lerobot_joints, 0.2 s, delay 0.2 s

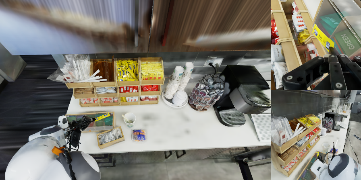R joints 58 28 -10 -114 -64 111 48, 526 280 131, 59 -65 -47, -32 35 -88, 1. Camera 160 -2 943, 61 0 -79, 1 -100 1
{"j1.pos": 57.9, "j2.pos": 28.0, "j3.pos": -10.3, "j4.pos": -114.2, "j5.pos": -64.0, "j6.pos": 111.2, "j7.pos": 47.9, "grip.pos": 1}

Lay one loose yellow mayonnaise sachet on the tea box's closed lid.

{"j1.pos": 57.9, "j2.pos": 27.8, "j3.pos": -10.4, "j4.pos": -114.7, "j5.pos": -64.1, "j6.pos": 111.3, "j7.pos": 48.1, "grip.pos": 0}
